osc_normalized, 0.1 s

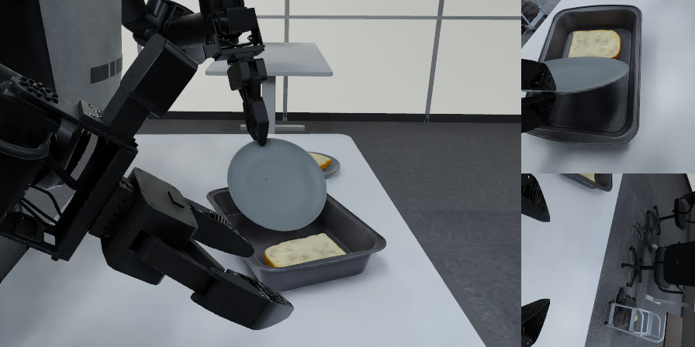R 368 -437 219, 74 32 -59, 38 -92 -3, 92. L 336 143 175, 22 -33 -92, -39 83 -40, 3. Camera 367 -825 478, -3 93 -36, 100 3 0

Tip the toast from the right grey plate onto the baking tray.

[0.000, 0.000, 0.000, 0.000, 0.000, 0.000, -1.00, -0.016, 0.040, 0.007, 0.000, 0.000, 0.000, 1.00]
